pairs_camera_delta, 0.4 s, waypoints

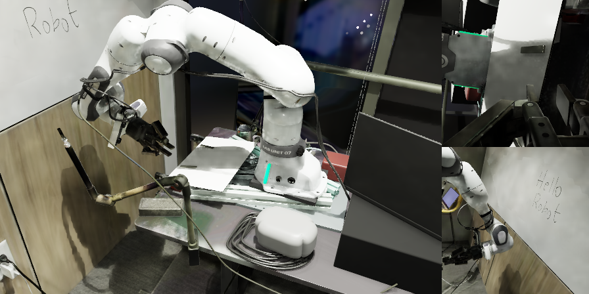R -175 10 1288, 81 52 -26, -38 81 45, 25. Camera 790, 0 -84 -55

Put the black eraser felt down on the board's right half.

position x=-20 y=+3 z=-107 rotation rx=-19.3 ry=-40.7 rz=+15.6 grip=-1
